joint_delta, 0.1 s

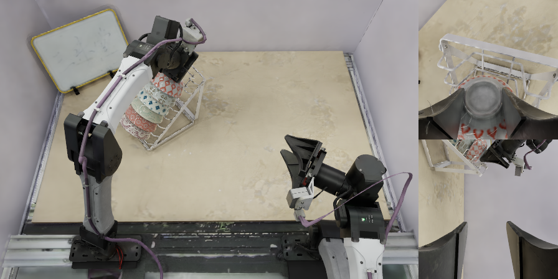R joints -5 19 30 -22 -63 -91, 189 -180 281, 51 85 -10, 19 0 98, 50. L joints -24 117 117 -46 -1 20, 494 110 219, 63 -26 -73, -59 -77 -24, 47. Camera -165 15 963, 48 -1 -87, 0 -100 1

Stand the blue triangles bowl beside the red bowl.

R500500500500500500501 L499502502499499499513
